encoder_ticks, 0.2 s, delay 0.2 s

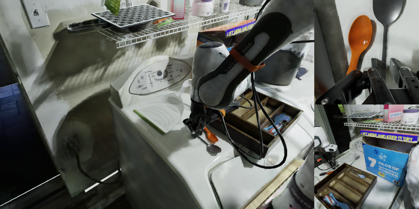R joints 3 -8 8 -161 0 153 12, 370 67 13, 0 0 -100, 2 100 0, 26. Camera -12 519 557, 67 -47 -58, -58 -82 0
2079,1962,2135,221,2050,3791,2186,26

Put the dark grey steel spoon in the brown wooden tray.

2078,1958,2137,219,2047,3786,2194,0
